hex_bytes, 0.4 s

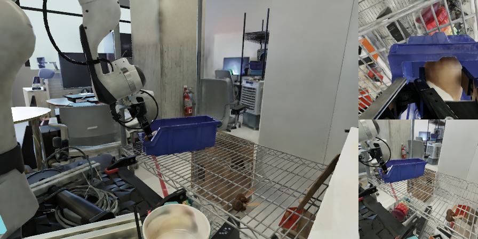R -128 314 898, 32 94 12, -33 -1 94, 49. Camera 352, 0 25 97, 100 0 0

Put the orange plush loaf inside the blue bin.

7F27FF7D47FC8137F74DD
